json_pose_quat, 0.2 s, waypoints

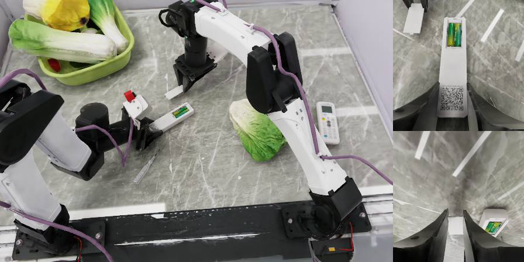R 405 -3 31, 0 0 -100, -84 -54 0, 22. L 276 88 22, 50 -81 -30, -85 -53 1, 35. Camera -130 9 715, 48 -4 -87, -8 -100 0
{"right": {"position": [0.405, -0.003, 0.031], "rotation": [0.002, -0.876, 0.481, 0.000], "gripper": 0.022}, "left": {"position": [0.276, 0.088, 0.022], "rotation": [0.290, 0.707, -0.388, 0.515], "gripper": 0.035}}

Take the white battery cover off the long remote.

{"right": {"position": [0.408, -0.003, 0.014], "rotation": [-0.008, -0.876, 0.481, 0.005], "gripper": 0.016}, "left": {"rotation": [0.290, 0.708, -0.387, 0.515], "gripper": 0.021}}
